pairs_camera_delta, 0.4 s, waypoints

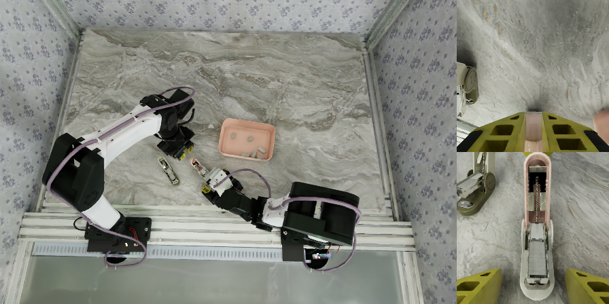R -53 97 906, -63 -40 67, 68 -70 23, 50. L -140 4 891, 19 47 86, 67 -71 24, 10. Camera 909, 0 -31 -95

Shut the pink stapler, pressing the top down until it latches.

R: position x=+0 y=+0 z=+0 rotation rx=+0.0 ry=-0.1 rz=+0.0 grip=-50 | L: position x=+3 y=+4 z=-6 rotation rx=-0.7 ry=+0.2 rz=+0.4 grip=-1
